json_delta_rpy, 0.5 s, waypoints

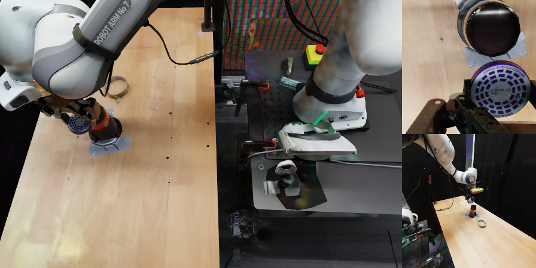R 664 166 162, 1 1 -100, -100 2 -1, 66. Camera 323 466 747, 4 -44 -90, -100 -7 -1

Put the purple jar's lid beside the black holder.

{"arm": {"position": {"x": 11.2, "y": 77.4, "z": -31.2}, "rotation": {"roll": -0.4, "pitch": 0.3, "yaw": -0.9}, "grip": 0.30}}
